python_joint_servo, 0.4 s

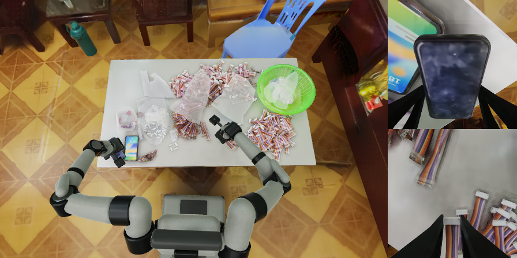R joints -34 38 -44 -100 31 71 -19, 466 -146 63, 15 17 -97, 71 -70 -1, 20. L joints -42 74 -63 -87 -53 -31 -36, 371 426 47, 13 10 -99, -60 80 0, 67. Camera 67 -21 1280, 33 2 -94, 3 -100 -1
right.servo_j([-0.601, 0.670, -0.767, -1.754, 0.535, 1.247, -0.336])
right.gripper.move(0.020)
left.servo_j([-0.740, 1.298, -1.092, -1.517, -0.925, -0.535, -0.632])
left.gripper.move(0.067)

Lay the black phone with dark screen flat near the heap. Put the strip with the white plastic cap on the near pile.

right.servo_j([-0.672, 0.736, -0.788, -1.710, 0.514, 1.175, -0.445])
right.gripper.move(0.013)
left.servo_j([-0.784, 1.304, -1.178, -1.728, -0.783, -0.295, -0.810])
left.gripper.move(0.062)
